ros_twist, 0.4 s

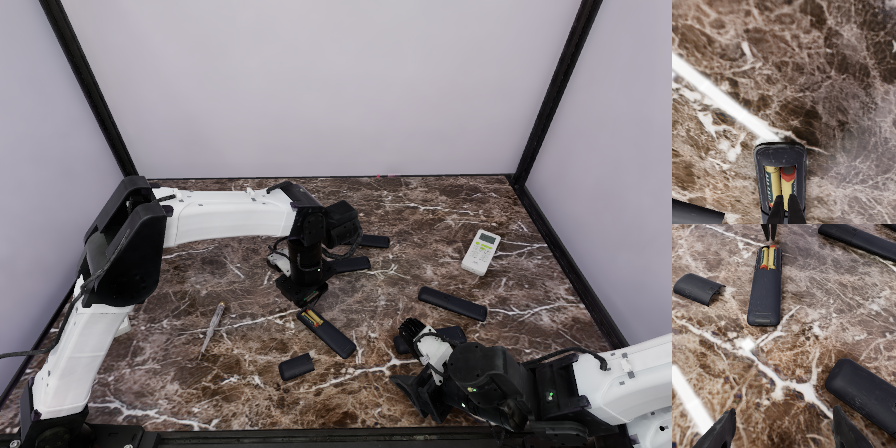R 129 -125 55, 54 62 -57, 75 -66 0, 57. L 262 54 44, 0 1 -100, 74 -67 -1, 4. Camera -174 -20 663, 73 3 -68, 4 -100 -1

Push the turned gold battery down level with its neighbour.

right_twist: {linear: {x: 0.000, y: 0.000, z: 0.000}, angular: {x: 0.00, y: 0.00, z: 0.00}}
right_gripper: {position: 0.058}
left_twist: {linear: {x: -0.008, y: 0.007, z: -0.038}, angular: {x: 0.07, y: 0.07, z: 0.00}}
left_gripper: {position: 0.004}
